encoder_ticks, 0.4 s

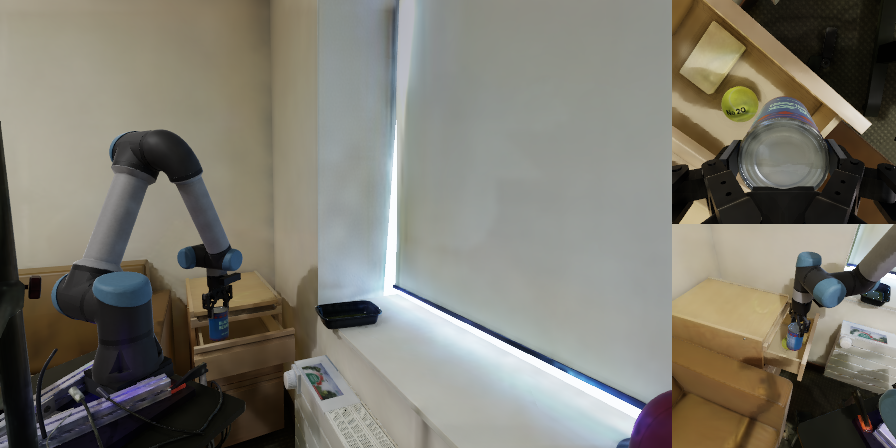R joints -176 -65 128 -154 -90 91, 446 166 19, 0 0 -100, -100 -5 0, 71. Camera -458 -813 531, 88 45 -13, 46 -89 1
47,1308,3508,301,1025,3085,71

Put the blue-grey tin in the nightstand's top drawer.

53,1312,3515,296,1027,3091,30
